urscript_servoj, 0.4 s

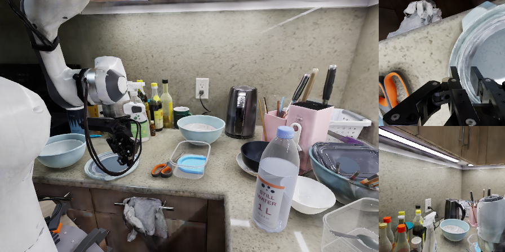R joints 16 3 10 -155 -12 155 30, 348 171 39, -1 -10 -100, -17 98 -9, 21. Camera -10 -354 400, 76 54 -36, 58 -81 0
servoj([0.2864, 0.0513, 0.1817, -2.7110, -0.2097, 2.6979, 0.5155])
rq_move(193)

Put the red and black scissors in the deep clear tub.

servoj([0.2856, -0.1018, 0.1825, -2.7149, -0.0964, 2.5694, 0.3944])
rq_move(192)
